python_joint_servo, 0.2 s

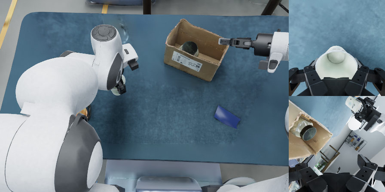R joints 5 7 -25 -133 79 103 50, 538 -209 263, 32 89 -33, -48 46 75, 85. L joints 2 0 -11 -147 0 146 7, 439 180 123, -1 1 -100, -88 -48 1, 66. Camera 20 60 1041, 37 1 -93, 0 -100 -1
right.servo_j([0.085, 0.125, -0.433, -2.313, 1.384, 1.790, 0.872])
right.gripper.move(0.085)
left.servo_j([0.039, 0.001, -0.197, -2.568, 0.004, 2.555, 0.122])
left.gripper.move(0.066)

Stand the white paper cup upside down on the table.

left.servo_j([0.039, -0.020, -0.200, -2.587, -0.017, 2.561, 0.130])
